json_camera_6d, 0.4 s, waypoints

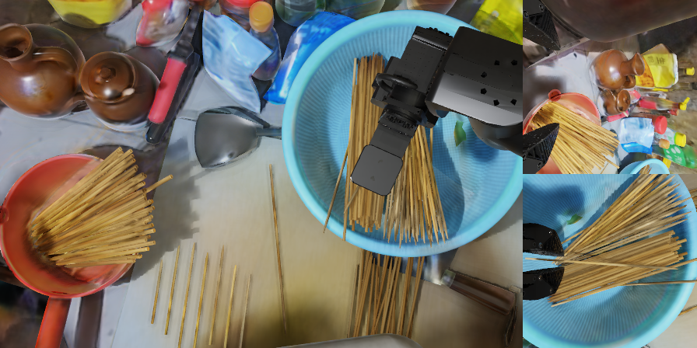R 190 -89 996, 10 5 99, -90 -42 11, 14. L -405 59 895, 38 -54 75, 88 45 -12, 92. Camera 1093, 0 -24 -97
{"right": {"position": [0.190, -0.089, 0.996], "rotation": [-0.418, 0.909, -0.001, -0.903, -0.415, 0.111], "gripper": 0.014}, "left": {"position": [-0.405, 0.059, 0.895], "rotation": [0.275, -0.713, -0.645, 0.884, 0.451, -0.122], "gripper": 0.092}}

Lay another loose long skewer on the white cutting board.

{"right": {"position": [0.203, -0.110, 1.001], "rotation": [-0.452, 0.892, 0.015, -0.885, -0.451, 0.114], "gripper": 0.015}, "left": {"position": [-0.405, 0.059, 0.895], "rotation": [0.275, -0.713, -0.645, 0.884, 0.451, -0.122], "gripper": 0.092}}
